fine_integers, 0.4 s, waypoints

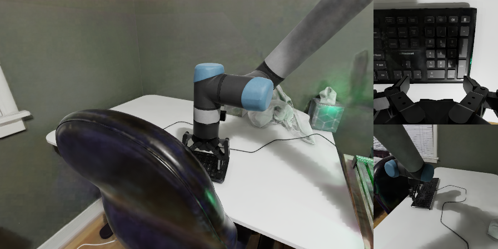R 515 99 54, 0 0 -100, -98 -22 0, 85. Camera 295 558 429, 48 -77 -43, -85 -53 0
51492,9899,5376,24491,-19665,-28,8494

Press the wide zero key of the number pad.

51482,9912,5117,24607,-19563,25,4418
